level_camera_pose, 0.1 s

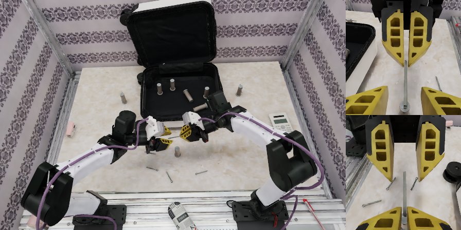R 4 807 420, -89 43 -16, -18 1 98, 3. L -48 806 411, 92 35 17, 18 -1 -98, 30. Camera 977, -4 84 54, 100 4 0
R501702355411543484482501598003 L488701353592535517518499402030

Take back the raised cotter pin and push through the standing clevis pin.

R501702355411543484483501599000 L485703353592537514515499401032
